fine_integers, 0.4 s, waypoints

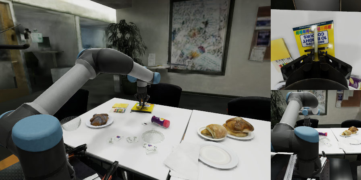R 825 174 47, -3 0 -100, 18 -98 0, 14. Camera -164 -453 512, 79 55 -28, 57 -82 -2
82483,17431,4724,31283,2822,-403,1435

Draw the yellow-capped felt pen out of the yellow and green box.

82377,17432,3953,31280,2823,-441,3423
